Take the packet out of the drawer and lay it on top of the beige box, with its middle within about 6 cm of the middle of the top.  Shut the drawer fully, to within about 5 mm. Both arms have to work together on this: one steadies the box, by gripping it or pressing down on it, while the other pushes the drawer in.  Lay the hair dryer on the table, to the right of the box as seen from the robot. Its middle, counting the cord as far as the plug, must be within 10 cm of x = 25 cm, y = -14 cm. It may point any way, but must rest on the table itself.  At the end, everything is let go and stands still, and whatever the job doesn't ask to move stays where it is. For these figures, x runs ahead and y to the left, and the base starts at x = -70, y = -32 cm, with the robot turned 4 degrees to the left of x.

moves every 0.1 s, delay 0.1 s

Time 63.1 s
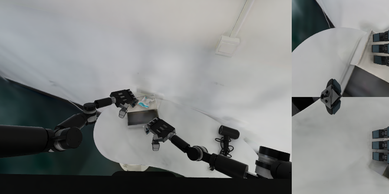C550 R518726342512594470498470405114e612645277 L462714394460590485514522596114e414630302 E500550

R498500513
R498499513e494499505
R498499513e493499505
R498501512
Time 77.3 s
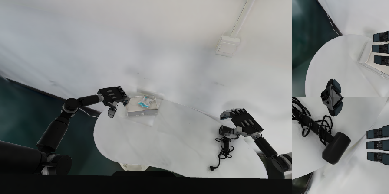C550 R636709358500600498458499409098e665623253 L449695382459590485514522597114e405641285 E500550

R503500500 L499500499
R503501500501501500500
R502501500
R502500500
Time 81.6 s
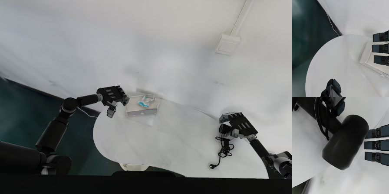C550 R642727364496600500457498410089e639637280 L448693382459590485514522597114e404641284 E500550

R501495499 L500497500
R500497500e522498475 L500497500
hold
R498500499e496498508
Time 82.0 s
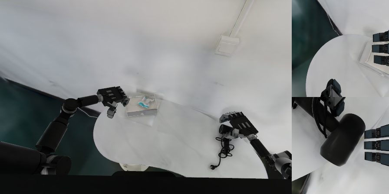C550 R644727365498600500457500410089e639638279 L448694382459590485514522596114e404641284 E500550

Re493498512
R498500500
hold
hold
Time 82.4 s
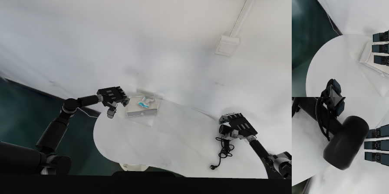C550 R643728363497600499458498409089e638638280 L448694382459590485514523596114e404641284 E500550

hold
hold
hold
hold
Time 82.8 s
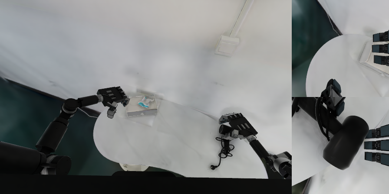C550 R643728363497600499457498410089e638638280 L448694382459590485514523596114e404641284 E500550

hold
R501499503500501499495
R501498506500501499495
R501498506
R501499505
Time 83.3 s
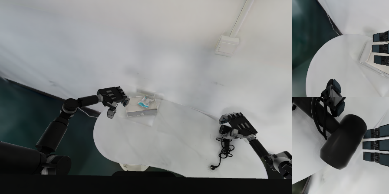C550 R643728365498600499457498410083e638637280 L448694382459590485514523596114e404641284 E500550

R501500505500501499500
R501500505
R501502502
R500504501
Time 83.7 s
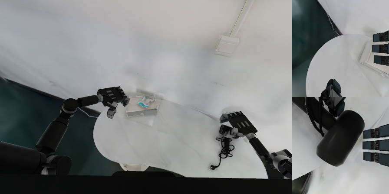C550 R644728366500600499456499410083e638637282 L448694382459590485514523596114e404641284 E500550

R500506501
R500505500
R500504500
R500504500
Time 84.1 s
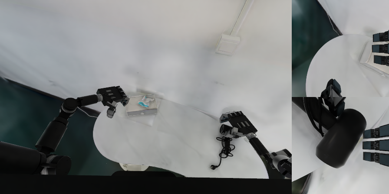C550 R644727367499600499456499410083e638637282 L448693382459590485514523596114e404641284 E500550

R500503500
R500504500
R500503500
R500504500
